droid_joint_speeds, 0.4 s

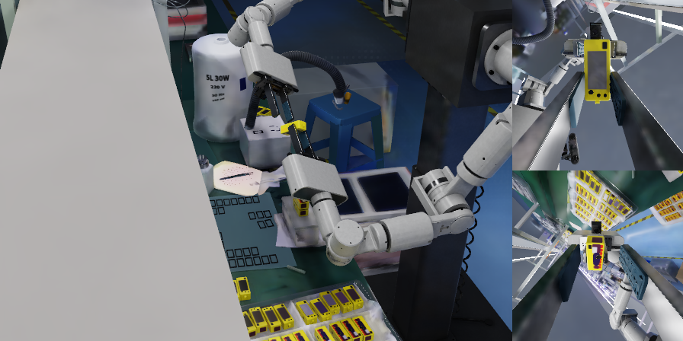R joints -7 75 3 -62 135 51 77, 474 14 348, -3 87 -50, -78 -33 -53, 42. L joints -112 -103 82 -67 -103 90 -53, 456 92 336, 6 -88 46, 80 32 51, 24. Camera 848 1415 1064, -18 -84 -52, -98 22 0

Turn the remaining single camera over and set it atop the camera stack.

[-0.01, 0.10, 0.00, 0.06, -0.01, -0.03, 0.02, 0.55, 0.00, 0.00, -0.01, 0.00, 0.00, 0.01, 0.01, 1.00]
